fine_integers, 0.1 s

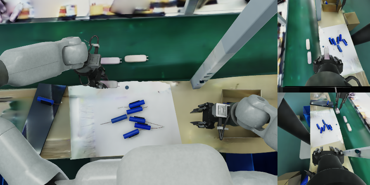R 222 -202 121, 4 44 -90, 100 -9 0, 36. L 371 122 98, -16 -31 -94, -98 15 12, 29. Camera 113 7 1321, 18 -1 -98, -4 -100 0
22219,-20216,12061,-20650,-18841,-4802,3615,37143,12202,9789,18516,-21032,1887,2894

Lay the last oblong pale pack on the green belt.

21857,-17496,11428,-19834,-19321,-4791,4418,41852,16899,9123,19538,-21146,1909,0
